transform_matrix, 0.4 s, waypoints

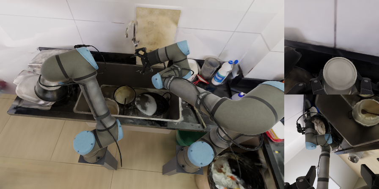R 436 92 356, 2 85 -53, -66 -39 -64, 87. L 744 545 86, 74 20 -64, 26 -97 0, 58. Camera -169 3 1008, 53 3 -85, 9 -100 2
right matrix: 0.750 -0.662 0.017 0.436 -0.360 -0.386 0.849 0.092 -0.556 -0.643 -0.527 0.356; gripper: 0.087
left matrix: 0.619 0.258 0.742 0.744 0.162 -0.966 0.200 0.545 0.769 -0.004 -0.640 0.086; gripper: 0.058

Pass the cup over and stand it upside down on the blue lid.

right matrix: 0.751 -0.659 0.029 0.436 -0.371 -0.385 0.845 0.092 -0.546 -0.646 -0.534 0.356
left matrix: 0.620 0.259 0.740 0.742 0.168 -0.966 0.198 0.545 0.766 0.001 -0.642 0.081; gripper: 0.018
